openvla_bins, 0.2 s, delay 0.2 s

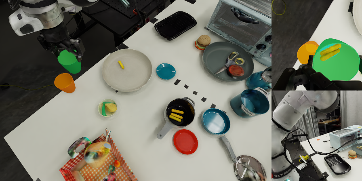R -252 -124 578, -2 46 89, 98 17 -6, 77. Camera 654, 0 -45 -89

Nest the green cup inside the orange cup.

118 131 128 127 130 130 106
